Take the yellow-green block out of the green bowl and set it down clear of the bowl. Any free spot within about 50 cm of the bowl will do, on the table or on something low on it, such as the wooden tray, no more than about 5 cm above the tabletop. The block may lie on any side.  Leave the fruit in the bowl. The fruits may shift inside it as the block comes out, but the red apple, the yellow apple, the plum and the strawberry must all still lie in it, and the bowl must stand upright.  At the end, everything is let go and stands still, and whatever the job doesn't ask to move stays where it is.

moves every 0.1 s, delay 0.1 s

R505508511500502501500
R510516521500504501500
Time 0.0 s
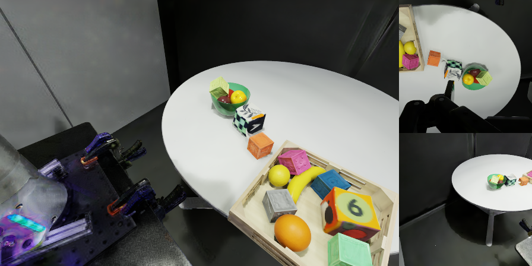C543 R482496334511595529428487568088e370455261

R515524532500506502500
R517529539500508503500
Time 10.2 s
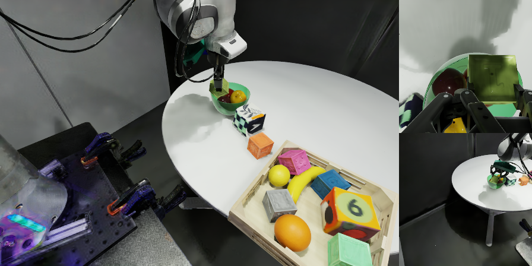C543 R517594419507597525512474596046e449457342

R468449501497501519490
R460460501496501522490
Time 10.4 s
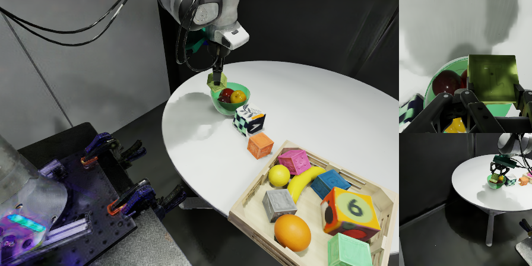C543 R515587420500597523514477596046e447454340

R455478501496501524490
R455492502496502525490
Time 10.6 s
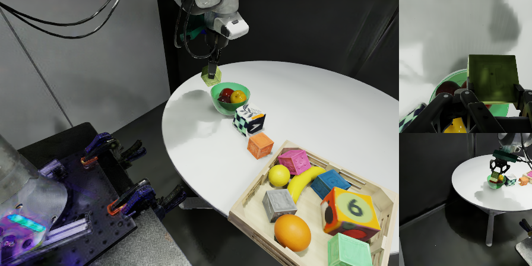C543 R508582420489597521516481597046e445452338

R458505504496502525490
R462513506496502525490
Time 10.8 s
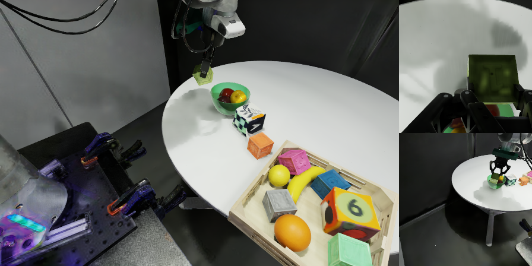C543 R501582419477596518518486597046e445452338

R470525508496502525490
R475533509496503525490
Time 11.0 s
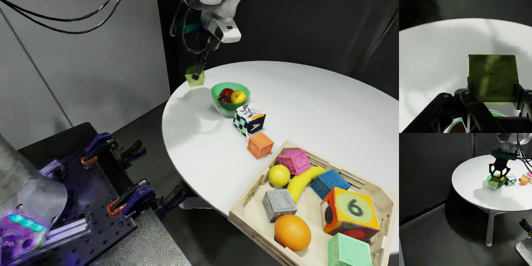C543 R495584419466593515519491598046e447454339

R486526509498503519490
R493529510499503516490
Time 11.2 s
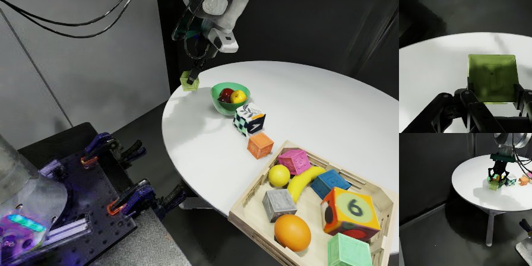C543 R490590419456589513520496598046e451459342

R496530510499502514490
R497530510500501513490
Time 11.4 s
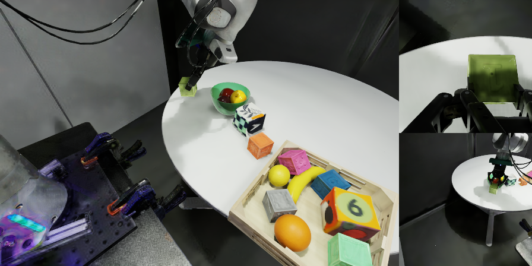C543 R488595419450586511521499598046e455463344

R499521510501501510490
R501518510502501507490
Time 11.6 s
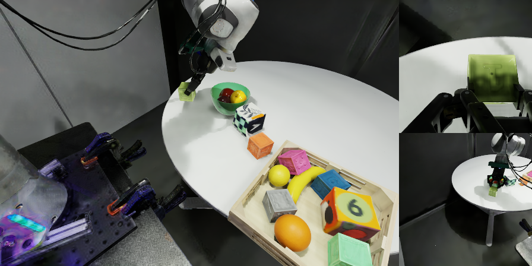C543 R487601419446584510521502598046e458468346

R503514510503501505490
R503510509503501504490
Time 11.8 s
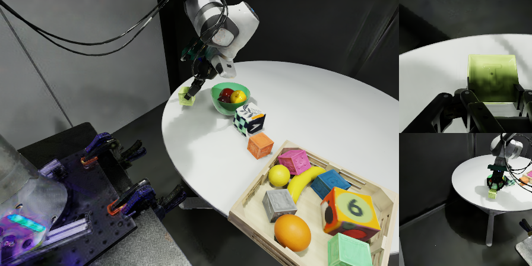C543 R487605419444583510522503598046e460472348

R503508509503501503490
R503503508503501502490
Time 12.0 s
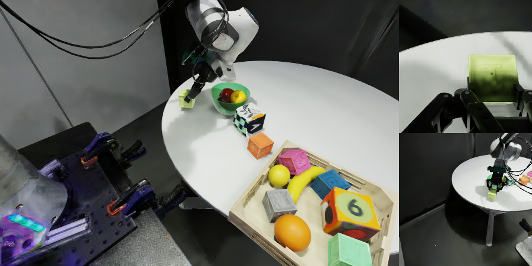C543 R487608419444582509522504598046e461474349

R503502508504501502490
R504501508504501501490
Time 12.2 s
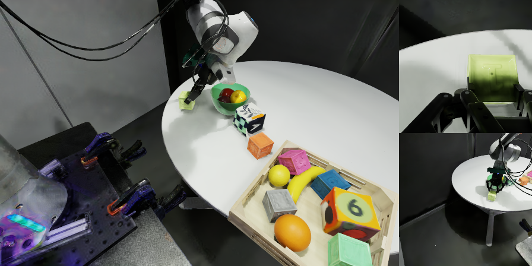C543 R487610419443582509522504598046e461475349

R505502509504501501490
R505503509504501501490
